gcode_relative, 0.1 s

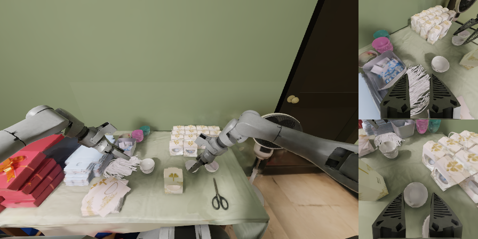R 385 -62 40, 26 43 -86, 86 -50 0, 92. L 400 334 100, 35 -42 -84, -71 -70 5, 74. Base. Camera -126 24 599, 89 0 -46, 0 -100 0

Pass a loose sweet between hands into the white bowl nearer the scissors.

T1 G91 G1 X2.8 Y-1.1 Z8.0 A0.1 B-0.3 C-0.2 S93.7
T2 G91 G1 X5.1 Y7.1 Z0.9 A2.0 B1.9 C1.4 S68.0
